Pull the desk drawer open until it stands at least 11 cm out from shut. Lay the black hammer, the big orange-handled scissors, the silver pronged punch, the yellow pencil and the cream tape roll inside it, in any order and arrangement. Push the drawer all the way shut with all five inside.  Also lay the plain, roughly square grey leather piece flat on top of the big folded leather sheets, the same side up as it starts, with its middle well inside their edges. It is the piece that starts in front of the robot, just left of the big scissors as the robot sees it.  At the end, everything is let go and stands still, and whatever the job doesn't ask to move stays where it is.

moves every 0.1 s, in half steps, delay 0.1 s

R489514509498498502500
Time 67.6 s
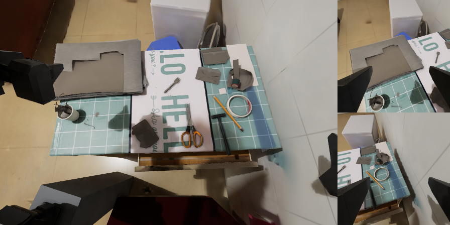C572 R575560257518563576597501476087 L435563299520565573596502471086

R458556531487492507500
R412612554475484512500
R370660554467480514500
R339692534459476511500
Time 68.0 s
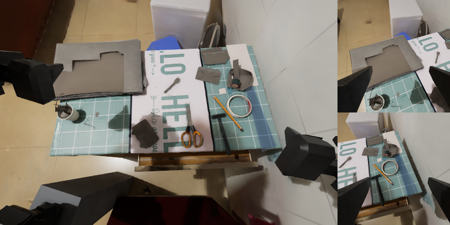C572 R563575264509572569599504483086 L435563299520565573596502471086

R326706499455476507500
R336704462458478499500
R364680438464480493500
R403640433473484492500
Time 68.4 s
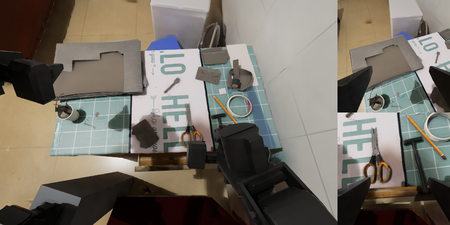C572 R530615261498589546600504498086 L435563299520565573596502471086

R445586452482492495500
R478536478494498498500
R498506496
hold
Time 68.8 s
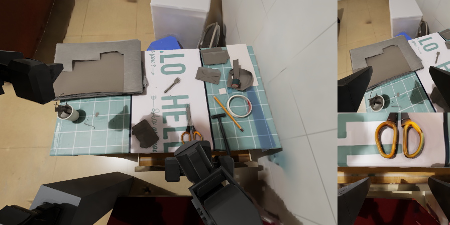C572 R520630253498593537600501503086 L435563299520565573596502471086

hold
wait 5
R500512500500498500492
R500524500500500500492
R502532498498500500488
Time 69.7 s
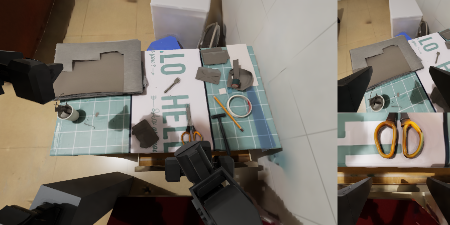C572 R520631253498593537600500503078 L435563299520565573596502471086

R500528500500500500495
R500530502500500500488
R500530502
R502532500500500500488
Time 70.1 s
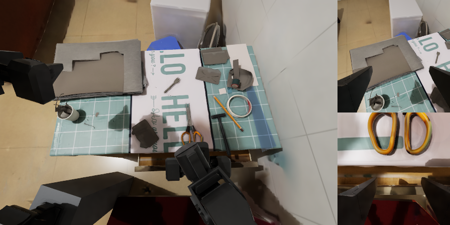C572 R520637253498593537600500504061 L435563299520565573596502471086

R502530500
R500530500500500500488
R500530500
R498530500498500500488
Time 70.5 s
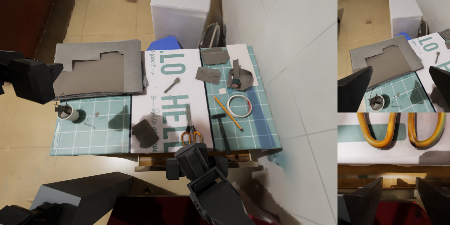C572 R520642253498593537600500503044 L435563299520565573596502471086

R500530500
R501528492500502500490
R501524486
R502518478
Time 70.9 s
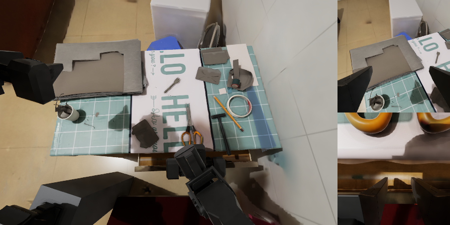C572 R520648253499593537600500503030 L435563299520565573596502471086

R502508474
R502502472
R500502470
R500502468
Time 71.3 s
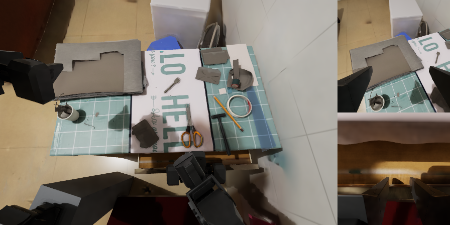C572 R521649248499593537600500503030 L435563299520565573596502471086

R502502468
R502502470
R502504470
R500502468
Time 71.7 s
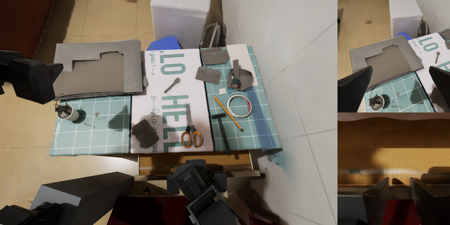C572 R521649242499593538600500503030 L435563299520565573596502471086

R501502466
R502502468
R502504470
R502504470
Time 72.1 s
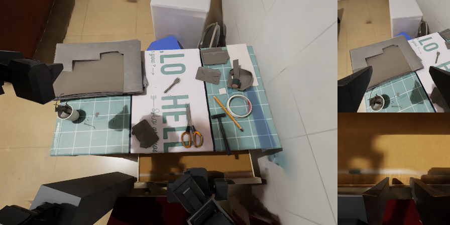C572 R521649236499593538600500503030 L435563299520565573596502471086

R500502468
R503502466496500500500
R502502468
R502502468
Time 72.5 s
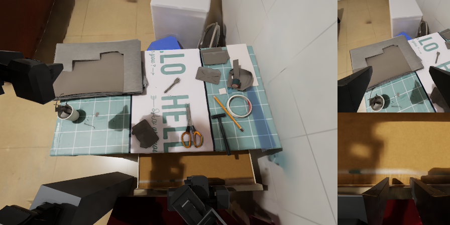C572 R522649230499593537600500503030 L435563299520565573596502471086

R500502470
R500502474
R501502480
R501502486
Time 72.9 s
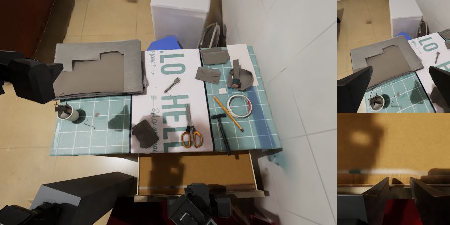C572 R522649225499593537600500503030 L435563299520565573596502471086

R501502490
R506464506
R510424521498496500500
R522416550496494500500
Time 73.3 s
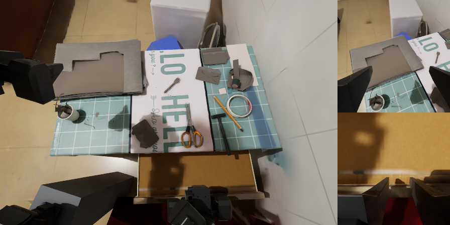C572 R522645225499593536600500503030 L435563299520565573596502471086

R529426568496490500500
R533434575496492498500
R533436573494492498500
R519460546496494500500
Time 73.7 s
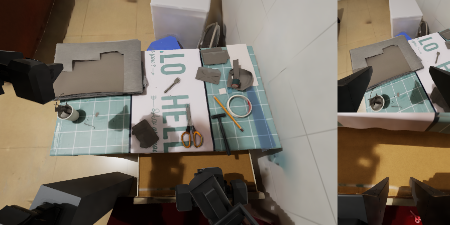C572 R528630238498594533600500508030 L435563299520565573596502471086

R507488515
R498502498
R500502498
hold
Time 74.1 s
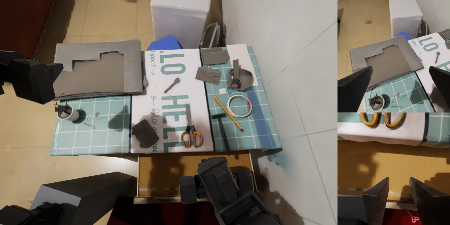C572 R529627241497595532599500511030 L435563299520565573596502471086

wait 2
R501498512
R505490538
R514480577502498500500
R528478608
R543480622500494500500
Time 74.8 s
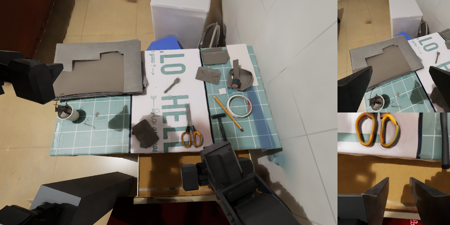C572 R531625252497595532599500511030 L435563299520565573596502471086

R557482625
R562488613502494500500
R557494591
R540496555504498500500
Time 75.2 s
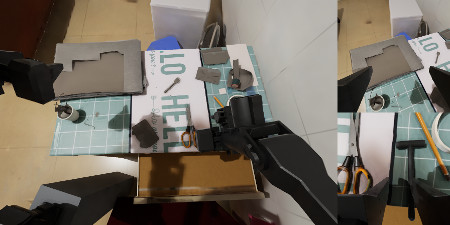C572 R542623275495595532599500514030 L435563299520565573596502471086

R514498521
R502500504
hold
hold
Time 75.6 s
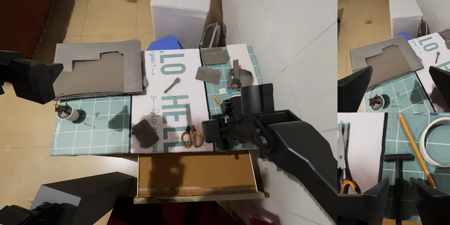C572 R546623280495594533599500515030 L435563299520565573596502471086

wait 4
R500510500500498500500
R500522500
R498528500
R500526500
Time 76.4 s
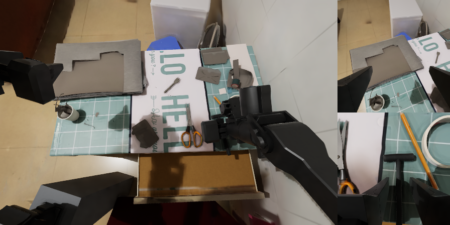C572 R545625280494594533599501515030 L435563299520565573596502471086

R500518498
R500510498
R500508498
R500506500
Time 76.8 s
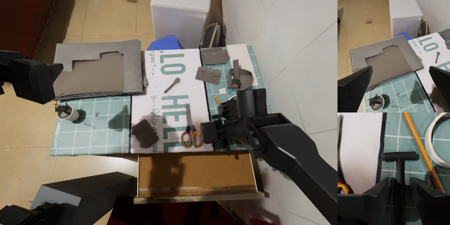C572 R545628280494594533599501515030 L435563299520565573596502471086

R500506498
R500504498498498500470
R502502498500498500470
R500502498500498500485
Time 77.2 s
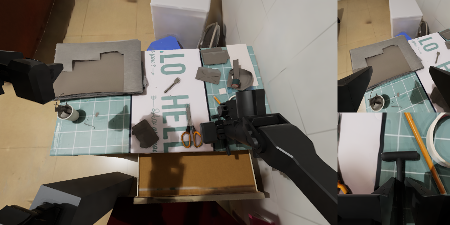C572 R545629280494594533599501516011 L435563299520565573596502471086

R502502498500500500493
R500500500500500500493
R498500500500500500493
R497466488498492498493
R494432471496486498493
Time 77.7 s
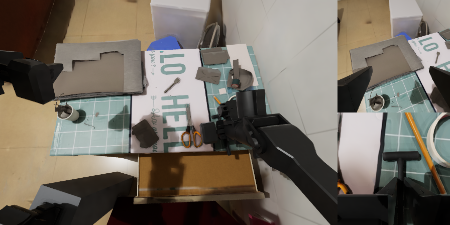C572 R545628280494594533599501517008 L435563299520565573596502471086

R493446481500490498493
R496480494
hold
hold
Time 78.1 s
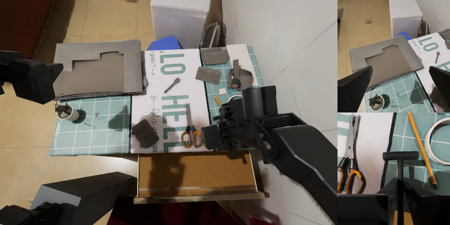C572 R544621277493595532597500523008 L435563299520565573596502471086

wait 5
R497502490498496502493
R485506459494484504493
R472512418489472507493
R463516383485460511493
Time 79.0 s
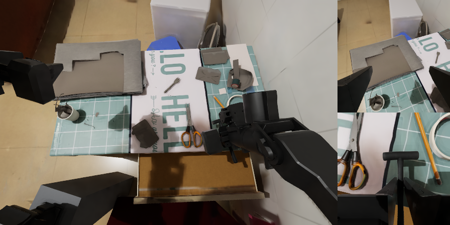C572 R543621271489595529596502528008 L435563299520565573596502471086

R460520365483456515493
R464520357485456515493
R468520367489460515493
R474518390491466513493
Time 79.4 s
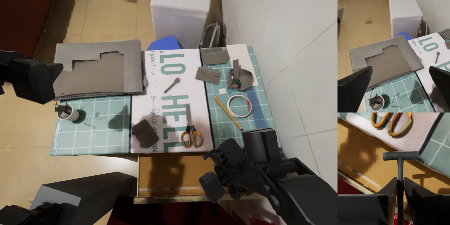C572 R536624245474595514583515554008 L435563299520565573596502471086

R485510431493480510493
R494504473498492506493
R498500494
hold
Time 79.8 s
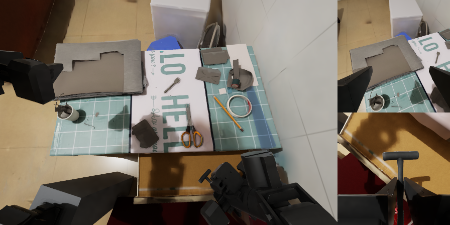C572 R533626233467594507575522563008 L435563299520565573596502471086

hold
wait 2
R500514500504486498493
R500524502510472497493
R500532498510464497493
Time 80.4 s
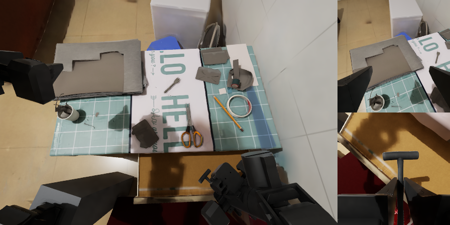C572 R533627233467594507571520567008 L435563299520565573596502471086

R498530500512464497493
R500528502512466497493
R498528502512466497493
R500530500512466495493
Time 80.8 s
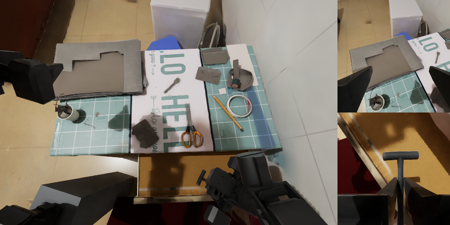C572 R533633233467594507553512584008 L435563299520565573596502471086

R500530500512466497493
R500530502512466497493
R502530502512466497493
R500530500508476497493
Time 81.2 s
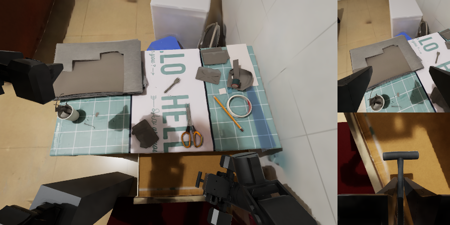C572 R533639233467594507531504595008 L435563299520565573596502471086

R500530500504488498493
R500530500
R500530502
R500530500
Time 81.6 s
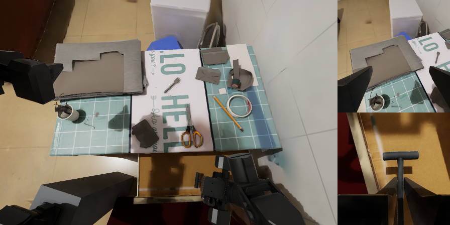C572 R533645233467594507523501597008 L435563299520565573596502471086

R500528502
R500522500
R500514502
R500508498
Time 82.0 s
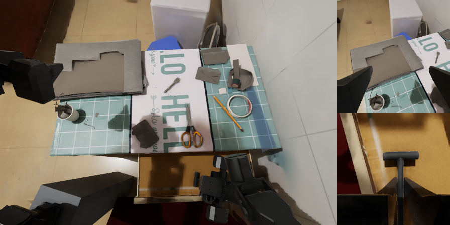C572 R533650233467594507523501597008 L435563299520565573596502471086

R500504502
R500504500500500500515
R500502502500500500515
R500500502500500500514
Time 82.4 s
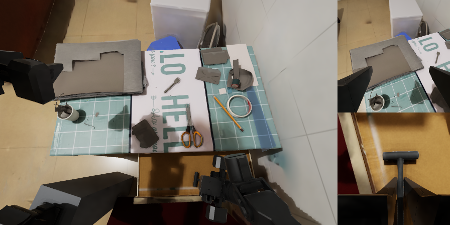C572 R533651233467594507523501597017 L435563299520565573596502471086

hold
hold
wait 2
R507458511500498496500
R514418523503494492500
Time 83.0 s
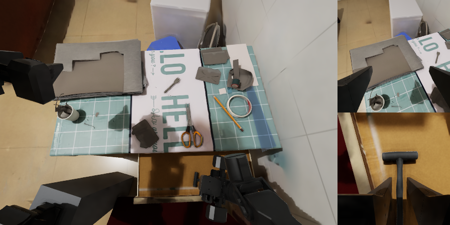C572 R533650233467594507523500597022 L435563299520565573596502471086

R530410548501490482500
R541422567502486476500
R548426580504484474500
R547430576504482474500
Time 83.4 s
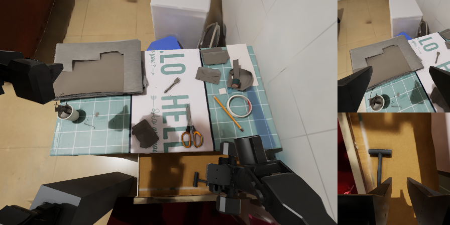C572 R540634244478597506515497599022 L435563299520565573596502471086

R546428578504484472500
R549430576502484472500
R548428578502484474500
R549428576502484474500
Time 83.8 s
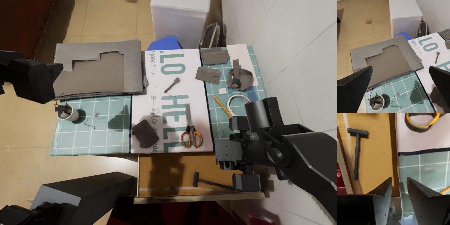C572 R549620260495600507502493600022 L435563299520565573596502471086

R529454546503490484500
R509486515500496494500
hold
hold
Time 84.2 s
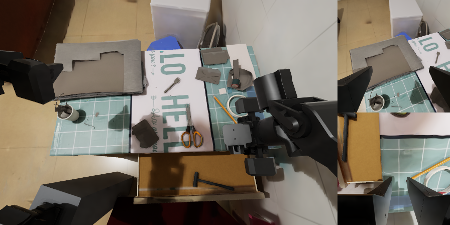C572 R554613268504600508495492600022 L435563299520565573596502471086

hold
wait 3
R509506515502496496500
R530516548505484482500
R554530586509472467500
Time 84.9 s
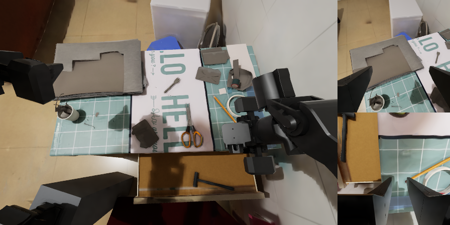C572 R554614270506599509493492599022 L435563299520565573596502471086

R571540602507464458500
R567538593505468460500
R548526562502478472500
R520512526501492488500
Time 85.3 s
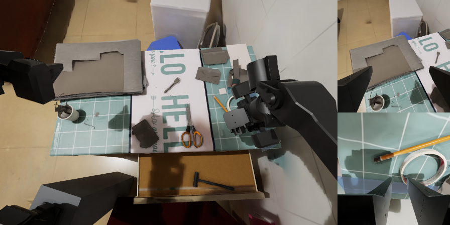C572 R567621287527595517469492595022 L435563299520565573596502471086

R504502506
hold
hold
hold
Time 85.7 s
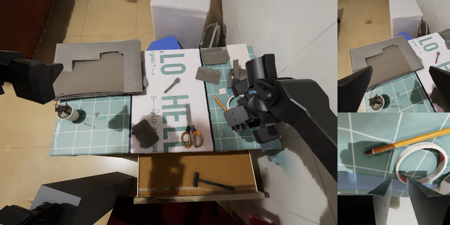C572 R568622290530594518467493594022 L435563299520565573596502471086

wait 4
R500510500500500500506
R498520502502500500506
R500528500
R498526500
R500516500
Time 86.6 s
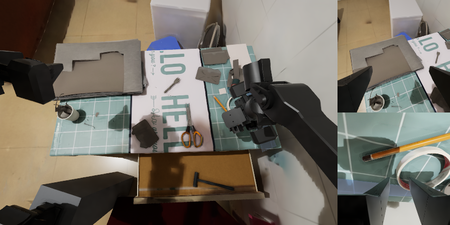C572 R568626290530594518467492594028 L435563299520565573596502471086

R500510500
R500504502
R500506500
R500506500
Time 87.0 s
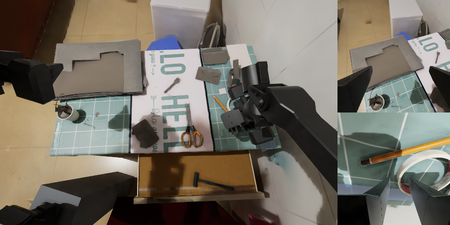C572 R568628289530594518467492594028 L435563299520565573596502471086

R500506500498500500472
R500502500500500500472
R502498500500500500487
hold
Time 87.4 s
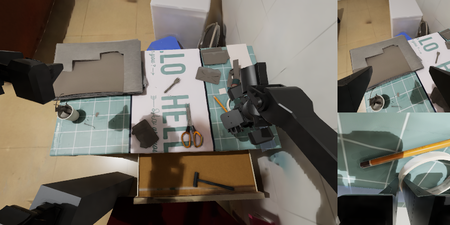C572 R568629289530594518467493594003 L435563299520565573596502471086

hold
hold
R499466486502506500497
R500430472502512500497
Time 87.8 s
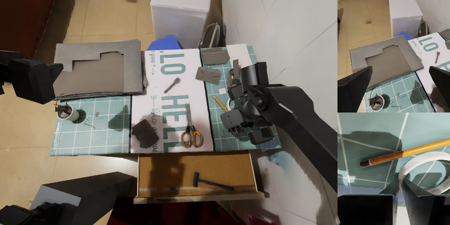C572 R568628289530594518467492594003 L435563299520565573596502471086

R499446480502510502497
R501482492
hold
hold
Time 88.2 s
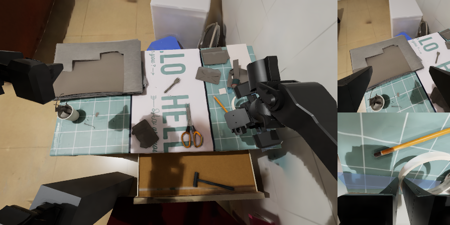C572 R568620286530594517473491596003 L435563299520565573596502471086

hold
R498500496
R497500484500502500497
R497498466502506500497
R494496449502508500497
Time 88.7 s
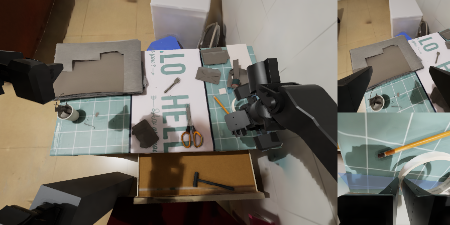C572 R568620284530594516473492596003 L435563299520565573596502471086

R493496433502512500497
R492500419502512500497
R493504411504514500497
R495510401504514502497
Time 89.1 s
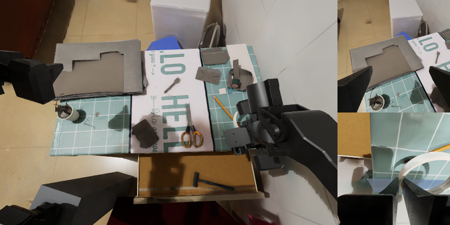C572 R566619270531594516481490598003 L435563299520565573596502471086

R497514400504514502497
R501518400502514500497
R501520406502514500497
R502522414504512500497
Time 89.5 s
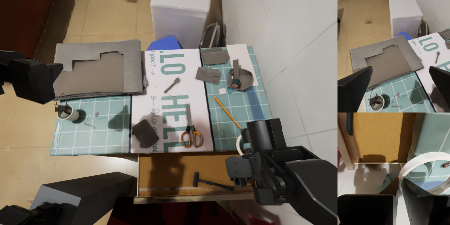C572 R566621250532594514490488599003 L435563299520565573596502471086

R503522426504510500497
R504518446502508500497
R502510468
R501504488
